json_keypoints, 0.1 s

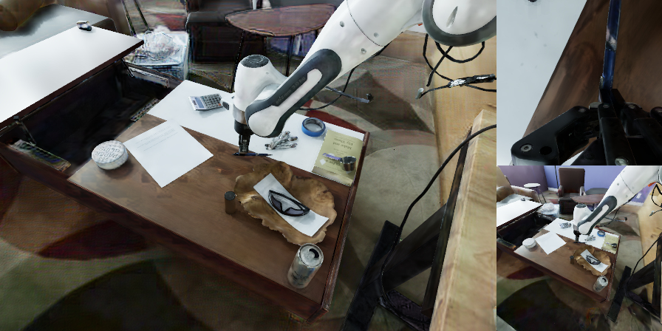R 695 14 45, 8 1 -100, -60 80 -4, 7. Camera 327 507 696, 37 -53 -76, -80 -60 3
{"arm": {"points": [684.5, 12.3, 164.8, 702.6, 3.2, 45.8, 686.6, 24.6, 44.7]}}

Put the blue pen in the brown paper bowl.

{"arm": {"points": [664.2, 14.1, 197.9, 678.3, 6.6, 78.5, 666.4, 22.7, 77.8]}}
